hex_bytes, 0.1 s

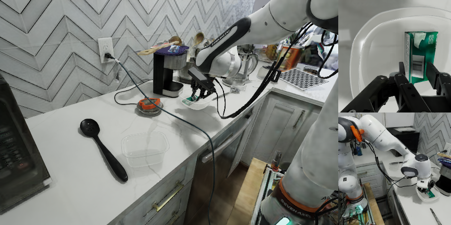R 173 434 850, -25 94 24, -66 -34 67, 37. Camera 477, 3 54 84, 100 -6 0

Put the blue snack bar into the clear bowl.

80080D73E80C8037EF96B
